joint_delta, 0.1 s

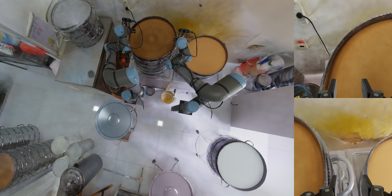R joints -47 -96 -105 -36 60 39, 636 -115 409, 70 -6 -71, -9 -100 0, 41. L joints -68 -94 -106 -29 73 20, 677 393 426, 71 -6 -71, -8 -100 0, 41. Camera -118 -3 1308, 12 12 -99, 19 -98 -10

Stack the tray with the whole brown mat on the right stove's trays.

R531485539461484531499 L541494508488474533499
